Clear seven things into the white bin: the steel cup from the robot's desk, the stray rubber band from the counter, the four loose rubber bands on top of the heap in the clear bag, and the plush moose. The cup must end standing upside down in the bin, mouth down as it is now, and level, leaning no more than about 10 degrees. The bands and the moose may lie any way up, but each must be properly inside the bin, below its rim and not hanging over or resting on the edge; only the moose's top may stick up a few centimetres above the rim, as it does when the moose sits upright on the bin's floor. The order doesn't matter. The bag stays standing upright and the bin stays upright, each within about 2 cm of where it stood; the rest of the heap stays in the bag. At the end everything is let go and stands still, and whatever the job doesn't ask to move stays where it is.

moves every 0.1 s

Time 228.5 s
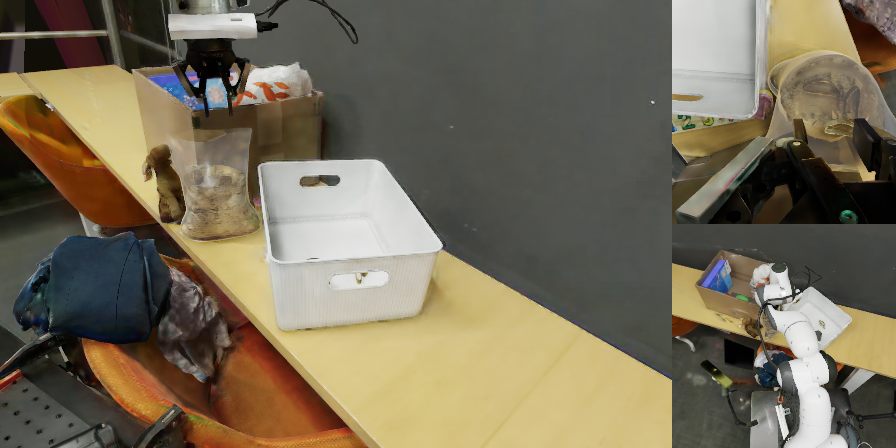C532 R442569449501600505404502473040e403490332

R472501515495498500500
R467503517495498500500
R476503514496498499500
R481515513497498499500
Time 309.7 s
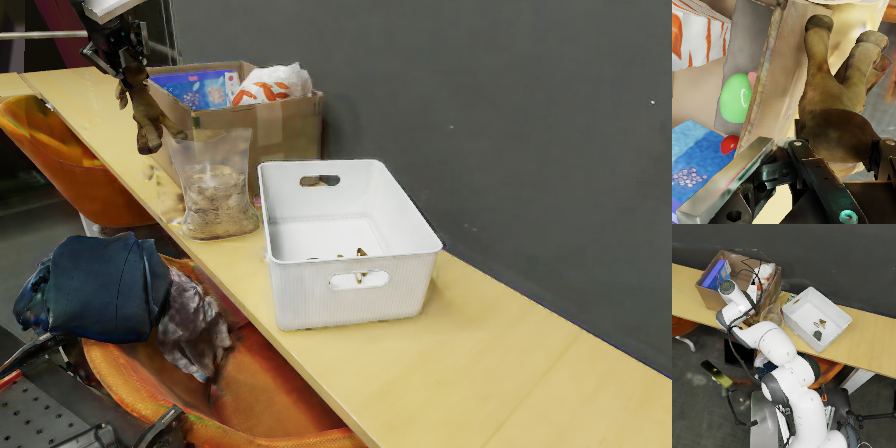C532 R394558473516594529448533421039e388487334

R492422499498499502490
R510433496498504503490
R527443492499508503490
R540465490499511503490
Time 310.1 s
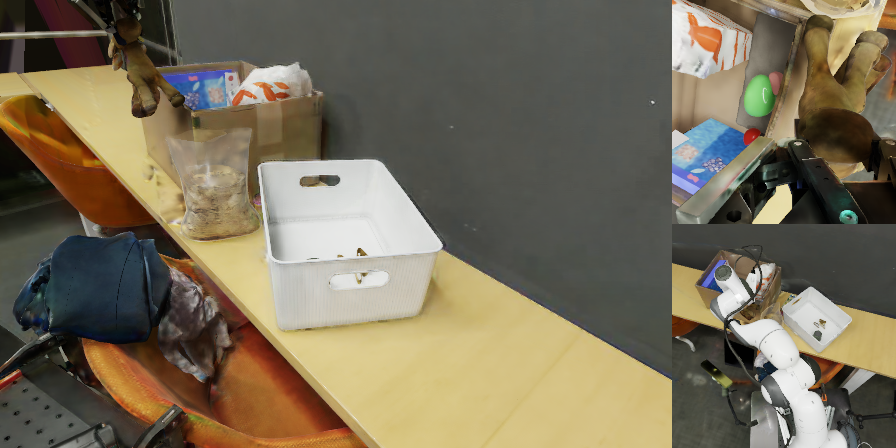C532 R397540471518594528446533423039e387485332

R546482489499512504490
R546494489499513504490
R530499492499510504490
R527499491499510504490
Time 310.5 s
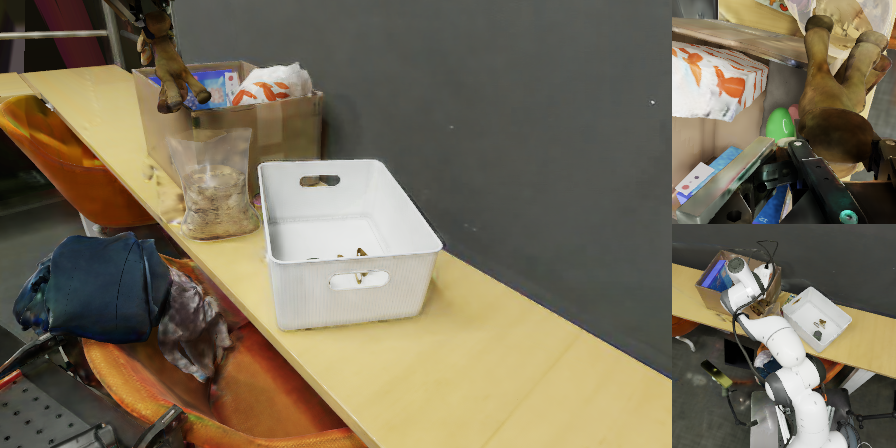C532 R414536468521594526438533429039e391484331

R527498490499511504490
R533498488499512503490
R525497491500510503490
R528497490500510503490
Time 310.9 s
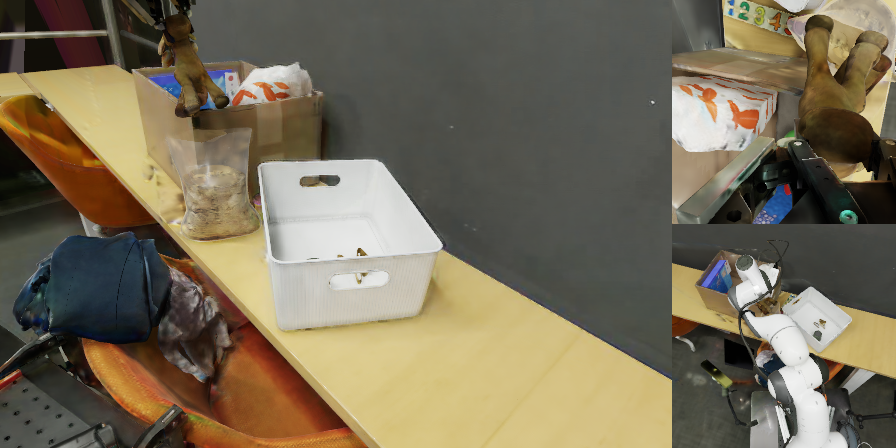C532 R424537465523594523431533435039e393485331

R530497489500511504490
R535497488500513504490
R526497490500510504490
R527497490500511503490
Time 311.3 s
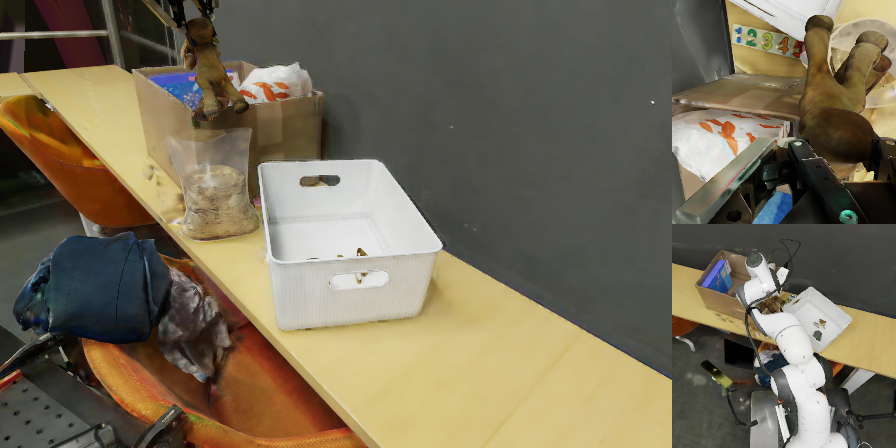C532 R436537462525594521426533442039e396485330

R529498491500511503490
R534500490500513503490
R525499493500510504490
R527501494501510504490
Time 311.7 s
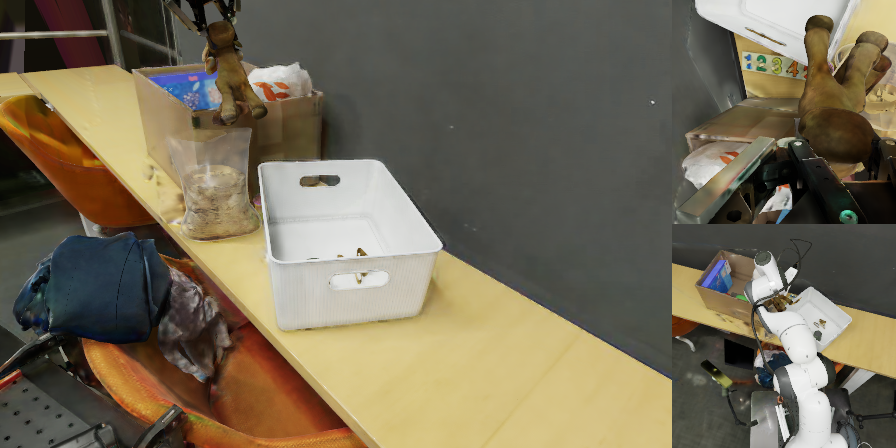C532 R446538458527594518420533449039e399485329

R530504496501510503490
R535506495502511503490
R526505499502508503490
R528507500502508503490
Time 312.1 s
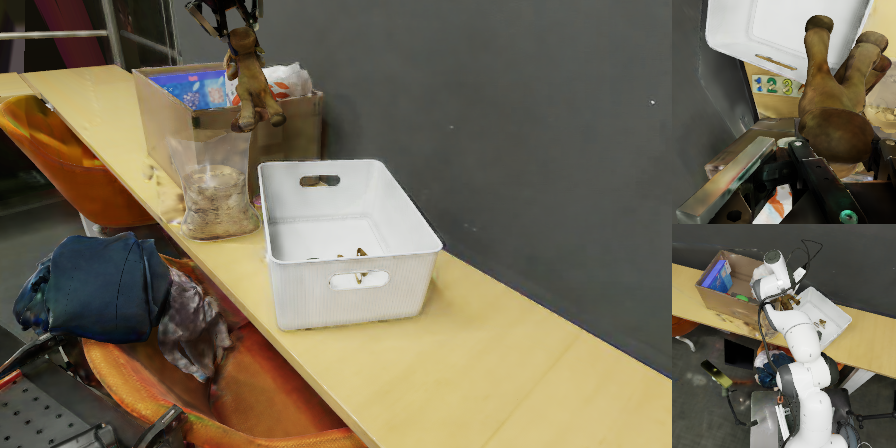C532 R457540454528595516416533456039e401485329

R531508502503509503490
R536509501504510503490
R528507504504508503490
R530508505504508502490
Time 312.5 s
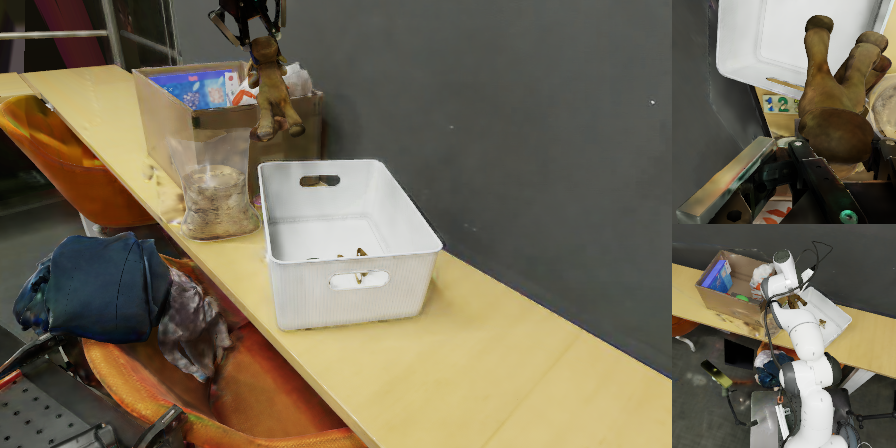C532 R467542450529595513413532462039e405487329

R533508506504508502490
R538510505505509501490
R529508508505507502490
R529513507505508502490
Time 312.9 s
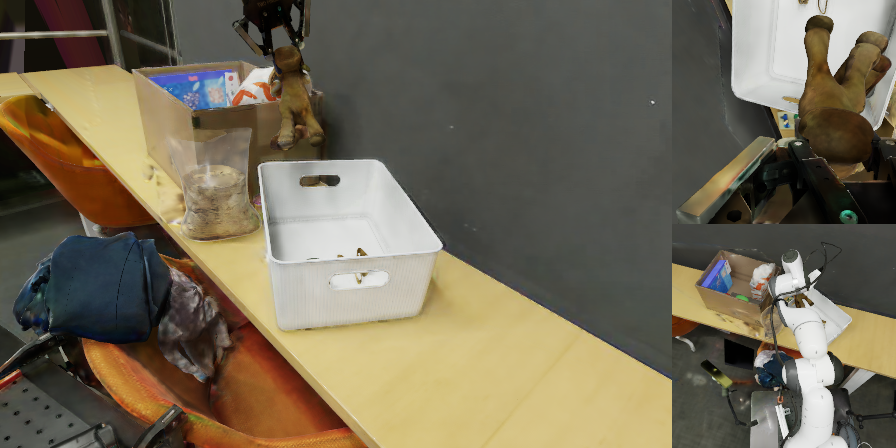C532 R478546447531595512411533469038e408490330

R529518507505510502490
R533522507505511501490
R529532508505508501490
R523539510504505502490
